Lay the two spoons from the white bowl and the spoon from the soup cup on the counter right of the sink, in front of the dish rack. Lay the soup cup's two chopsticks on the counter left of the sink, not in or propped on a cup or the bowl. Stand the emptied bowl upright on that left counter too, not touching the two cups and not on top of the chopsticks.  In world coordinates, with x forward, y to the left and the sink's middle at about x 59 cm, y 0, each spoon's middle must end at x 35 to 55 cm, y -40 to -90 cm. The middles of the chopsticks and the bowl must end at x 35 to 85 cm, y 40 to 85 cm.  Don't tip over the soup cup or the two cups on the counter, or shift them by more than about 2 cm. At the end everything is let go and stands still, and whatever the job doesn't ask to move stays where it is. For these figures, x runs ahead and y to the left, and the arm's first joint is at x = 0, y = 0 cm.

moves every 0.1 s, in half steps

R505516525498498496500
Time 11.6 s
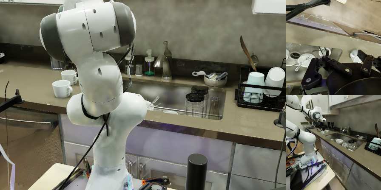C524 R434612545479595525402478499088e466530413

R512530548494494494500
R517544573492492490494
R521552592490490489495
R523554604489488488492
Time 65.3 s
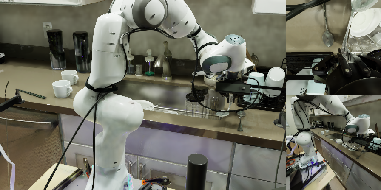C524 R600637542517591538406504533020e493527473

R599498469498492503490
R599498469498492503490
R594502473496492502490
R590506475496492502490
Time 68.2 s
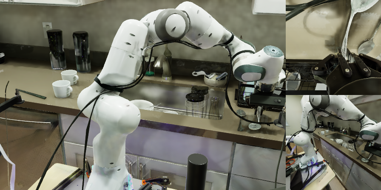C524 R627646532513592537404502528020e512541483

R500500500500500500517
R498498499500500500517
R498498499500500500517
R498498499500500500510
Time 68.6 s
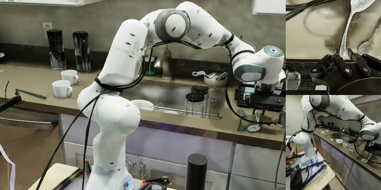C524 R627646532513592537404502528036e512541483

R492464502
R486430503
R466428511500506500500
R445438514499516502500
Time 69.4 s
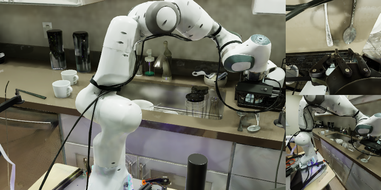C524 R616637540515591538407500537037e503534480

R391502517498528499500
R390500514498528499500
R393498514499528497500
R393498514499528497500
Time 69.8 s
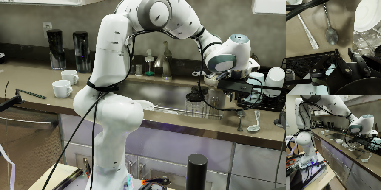C524 R603638546519592536412499548037e495529477

R393498514499528497500
R394498517501528498500
R395498518502528497500
R395498518504528498500
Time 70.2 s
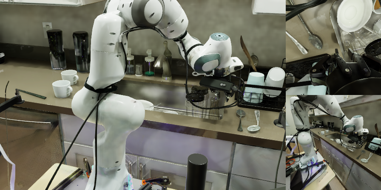C524 R590638551523592532419500559037e489526473

R396498520504528498500
R396498520504526498500
R395496522507526497500
R394496526508526498500
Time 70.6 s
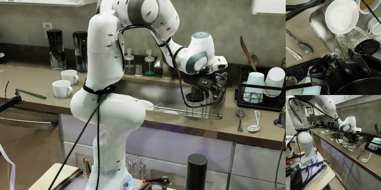C524 R577638555527592528427500569037e485524469

R393498528508524498500
R392498530508524498500
R391498532508524498500
R392498534510524499500
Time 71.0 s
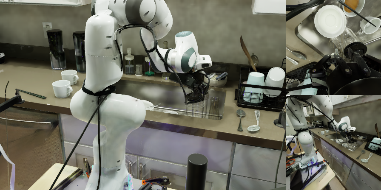C524 R564638561531592525436500577037e482523466

R391500532509524501500
R393500528509524501500
R395502525506524502495
R395502522503524502495
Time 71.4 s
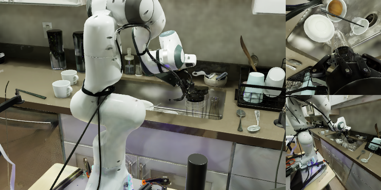C524 R550639567534591524446498584034e479522465

R398500521503524502500
R398500521503524499500
R398500524503524499500
R398500524503524499500
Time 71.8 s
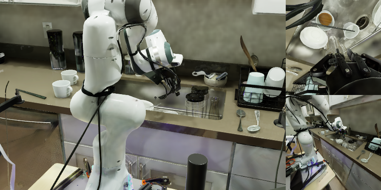C524 R536640572535591521457496590031e477522465

R404500530503524499500
R409500534503524499500
R415506538503524499500
R421512544502524497500
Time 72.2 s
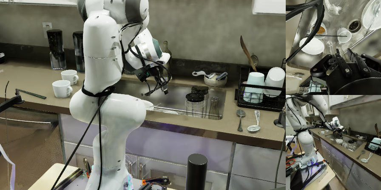C524 R523639577537591518468495595031e474522467

R427522553502522497500
R433530559501522498500
R440538566501520498500
R444542571501518498500
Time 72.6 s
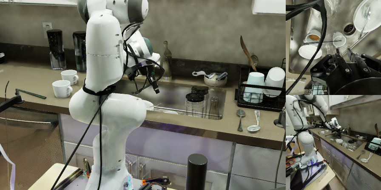C524 R514642585538591515478494597031e474524474

R450546577501518498500
R453550579499518497500
R457552584501518496500
R458554587501518496500
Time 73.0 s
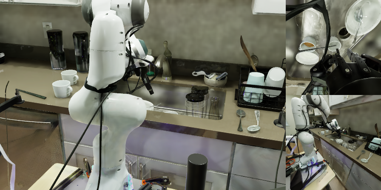C524 R507648595538592511487493599031e474528486

R458554587502516497500
R459552588502516497500
R460550584502518497500
R460548579501518496500
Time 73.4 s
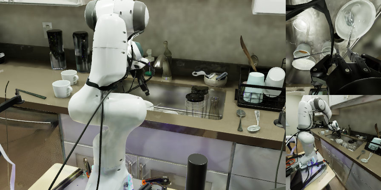C524 R502654606539592509495493600031e474535497

R460546572501518498500
R461544567501518498500
R469534547501514498500
R472534539501508498500
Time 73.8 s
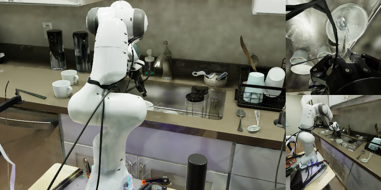C524 R499660614540591506502492600031e473541506

R473534530
R474534526
R476532522
R476528518
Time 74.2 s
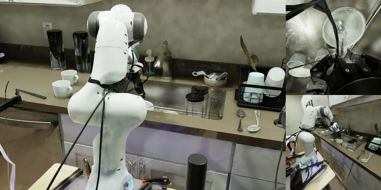C524 R497664618540591506503492600031e473545510

R477524516
R478522515
R478520515
R478520515
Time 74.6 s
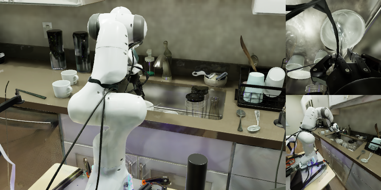C524 R496667619540592506503492600031e473547512

R480516513
R482512510
R484508506
R486504503
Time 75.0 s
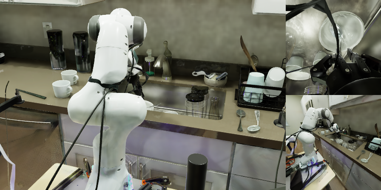C524 R496668620540592506503492600031e473549513

R484504502
R487502501
R493502500
hold
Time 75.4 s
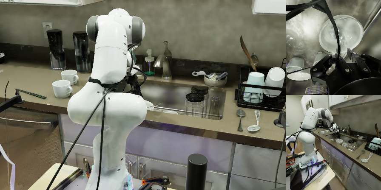C524 R493669621541591506504492600031e471549514

hold
R506500499
hold
hold
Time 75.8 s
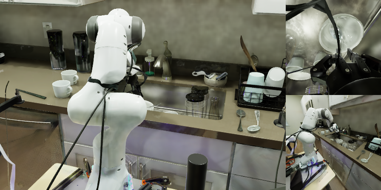C524 R494669621541591506504492600031e471549514

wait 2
R509526504
R519550508
R527570510
R528574516
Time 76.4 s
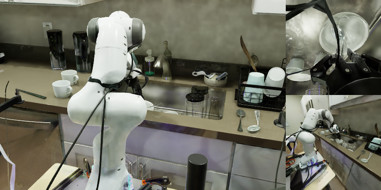C524 R496674620541591504505494600031e471552516

R523562520
R520550520
R517538521
R516532520506498502500
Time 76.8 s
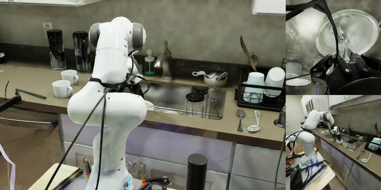C524 R499682620541591503505495600031e472556519

R514528519506498502500
R512524518506498502500
R511520517506498502500
R512518515506496502500
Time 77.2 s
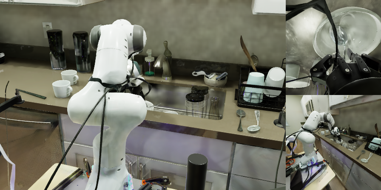C524 R500685621541591503505495600031e472559521

R512518515506496502500
R513520513506496502500
R510516514504498501500
R507512512
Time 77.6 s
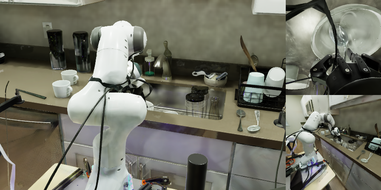C524 R501687621541591503505495600031e473560522

R504508512506496502500
R504504512506496502500
R504502512506498502500
R505502510
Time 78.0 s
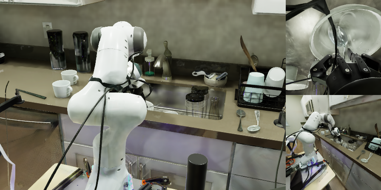C524 R501688622541591504504494600031e473561522

R505502508
R502504504
hold
hold
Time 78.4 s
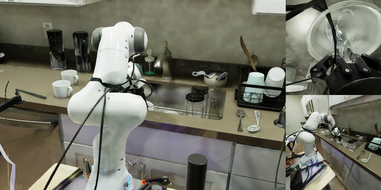C524 R502688623541591506504492600031e474561522

R497500498
R497498498
R497498498
R497498498
R497498498
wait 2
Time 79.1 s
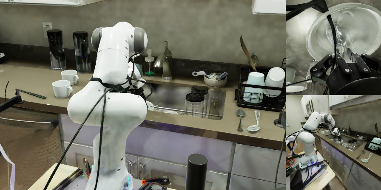C524 R502688623541591506504492600031e474561522

R501498496
R501498496
R501498496498500499469
R501498496498500499469
R501498496498500499470
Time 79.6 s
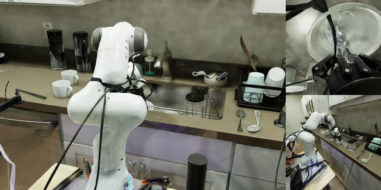C524 R502688623541591506504492600016e474561522

R501498496498500499480
R501498496498500499489
R501498496498500499495
R499498497498500499495
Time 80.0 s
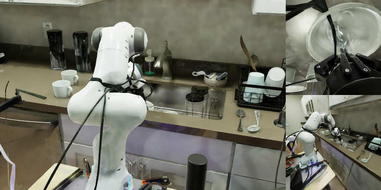C524 R502688623541591506504492600005e474561522

R501498496498500499495
hold
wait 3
R498484499
R500470500
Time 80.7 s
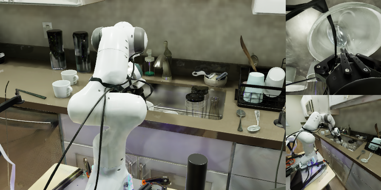C524 R502688622541591505504493600005e473560522

R500450500493502500495
R500434500486506503495
R497422501476510504495
R495416508471512507495
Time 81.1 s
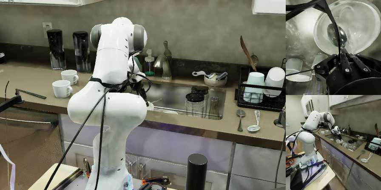C524 R503678620543590496508501600005e473558520

R493444514478508507495
R494474520487504508495
R495502518495500508495
R496516517497500508495
